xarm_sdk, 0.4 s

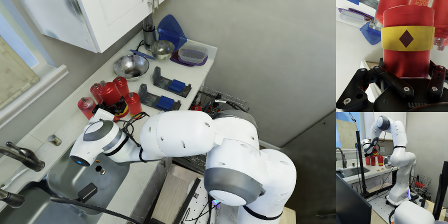R 703 -136 257, 35 -90 -25, 88 41 -24, 82. Camera 249 197 878, 25 -50 -83, -89 -45 0
arm.set_servo_cartesian([702.5, -136.3, 257.4, -136.3, 69.5, 157.0])
arm.set_gripper_position(793)

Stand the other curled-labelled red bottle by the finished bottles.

arm.set_servo_cartesian([698.0, -92.2, 218.4, -153.5, 81.8, 136.9])
arm.set_gripper_position(580)
